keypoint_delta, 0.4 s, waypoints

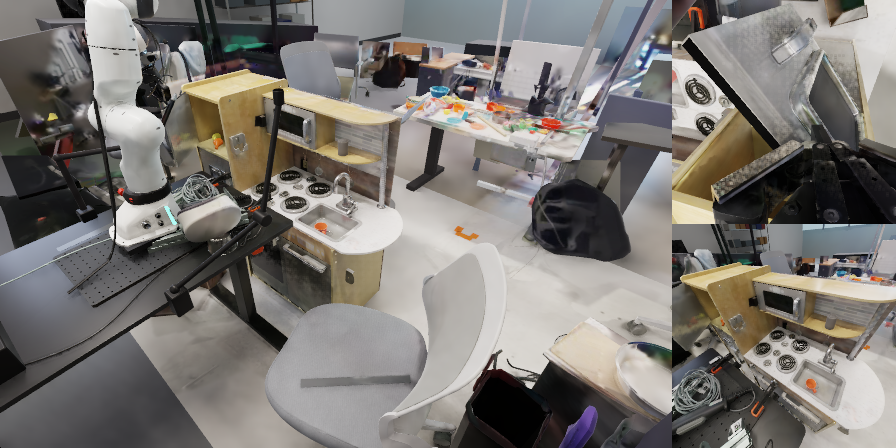R -692 494 1486, 35 94 2, -76 27 59, 0. Camera 903, 0 60 80, 100 -1 0

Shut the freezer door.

R548505500535480517535485514
